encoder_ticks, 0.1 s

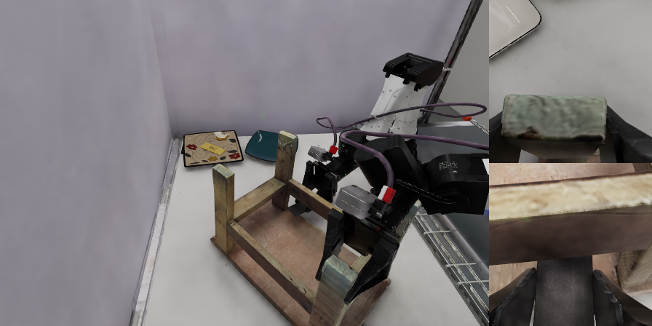R joints 30 104 33 58 0 1, 388 -75 71, 84 50 -22, 51 -86 -2, 37. L joints -26 95 78 -23 -60 -33, 432 247 229, 73 61 -32, 63 -78 -2, 48. Camera 583 472 644, -5 -79 -61, -100 6 0
2391,3228,2419,2713,2045,2065,37,1750,3127,2936,1791,1363,1668,48

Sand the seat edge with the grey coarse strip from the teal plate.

2385,3230,2436,2654,2066,2065,0,1750,3127,2936,1791,1363,1668,5
